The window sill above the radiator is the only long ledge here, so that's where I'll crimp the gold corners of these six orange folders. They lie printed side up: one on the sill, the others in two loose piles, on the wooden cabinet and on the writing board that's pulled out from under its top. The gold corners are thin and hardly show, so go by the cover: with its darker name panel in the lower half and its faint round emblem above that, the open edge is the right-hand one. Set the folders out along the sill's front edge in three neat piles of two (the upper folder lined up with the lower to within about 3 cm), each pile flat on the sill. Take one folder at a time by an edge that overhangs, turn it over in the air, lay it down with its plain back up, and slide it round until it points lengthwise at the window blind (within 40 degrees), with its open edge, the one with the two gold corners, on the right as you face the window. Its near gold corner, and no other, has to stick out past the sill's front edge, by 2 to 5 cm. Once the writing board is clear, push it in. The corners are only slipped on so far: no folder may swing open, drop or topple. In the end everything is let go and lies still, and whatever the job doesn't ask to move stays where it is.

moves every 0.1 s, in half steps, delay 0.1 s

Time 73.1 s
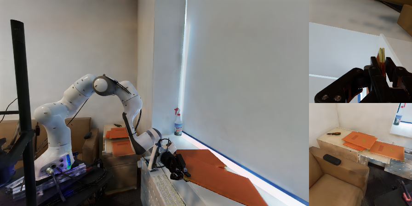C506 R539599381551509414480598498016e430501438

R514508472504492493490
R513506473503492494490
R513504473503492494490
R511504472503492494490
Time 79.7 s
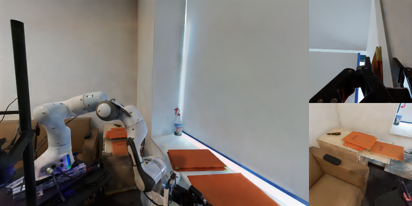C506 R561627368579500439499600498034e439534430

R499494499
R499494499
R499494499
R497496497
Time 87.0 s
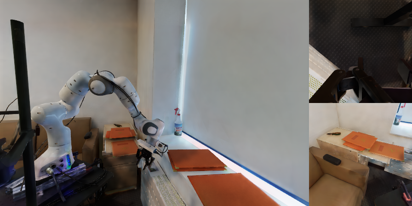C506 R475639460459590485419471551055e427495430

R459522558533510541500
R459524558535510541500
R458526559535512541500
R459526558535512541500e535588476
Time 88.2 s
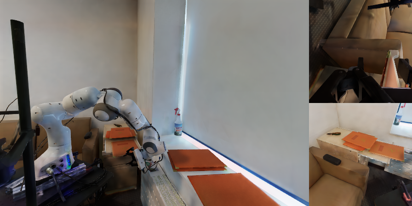C506 R441642489412541525465410525055e437525423

R456532558534516542500e506632506
R463532551531514540500e503624514
R469534545527512535500
R477536534520510528500
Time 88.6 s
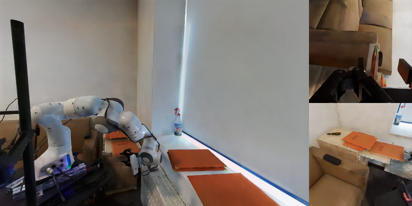C506 R431643499408515535487401508055e438539423

R482536530516508524500
R479532524509506517500e497554534
R479530521503504508500e501526535
R477528514
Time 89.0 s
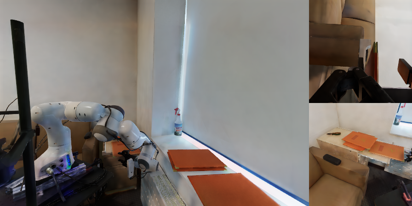C506 R424645505408498540501400498055e438550425

R487526504
R487526499494500497500
R489528494493500496500
R487530493493502496500e504482524
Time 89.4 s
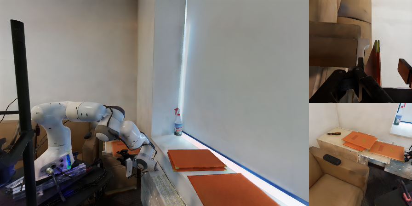C506 R421644508408497539502400496055e438550427

R489530494492502494500e504480527
R487530493490500493500
R487528493490498493500
R489526492490500493500
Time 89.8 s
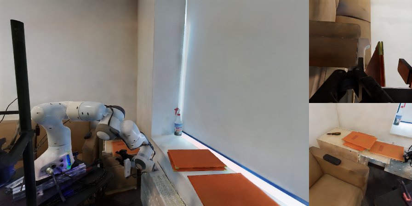C506 R418645510408495540503400496055e438549429

R494526489490500493500
R499526484490500493500e504480518
R504526482490500493500e504482518
R507526482490500493500
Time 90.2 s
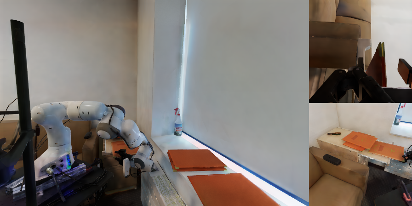C506 R417645511408495540503400496055e438549430

R507526482490500493500
R506524483492500494500
R504520487494500494500
R503514492
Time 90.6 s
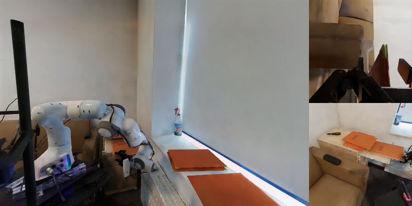C506 R417647509408498540501400499055e439547431

R500506497
hold
hold
hold
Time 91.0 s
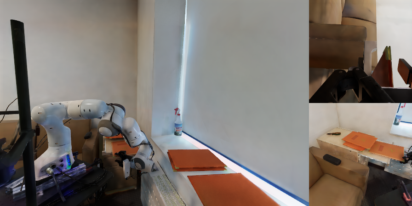C506 R418648508408500540500400500055e439546432

hold
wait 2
R501500501500500500460
R501500501500500500460
R501500501500500500460
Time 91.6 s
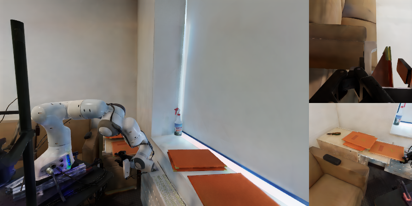C506 R417648508408500540500400500047e439546432

R501500501500500500460
R501500501500500500467
R501500501500500500477
R501500501500500500483
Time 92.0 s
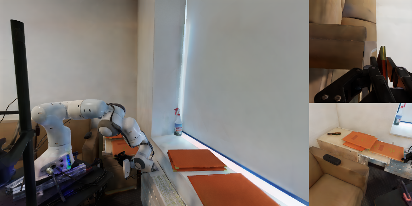C506 R417648508408500540500400500017e439546432

R501500501500500500483
R501500501500500500483
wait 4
R501500487503500500490
R503500475507500499490
R506498449507500499490
R507496422507500499490
R507494414
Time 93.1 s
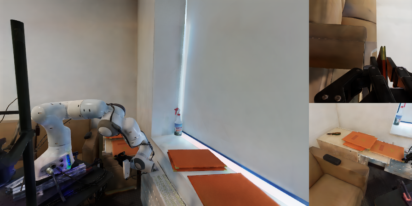C506 R418648507408500540499400499017e439546431

R504490411e499478470
R497452435e500448475
R491416458504494501490
R513384453496488501490
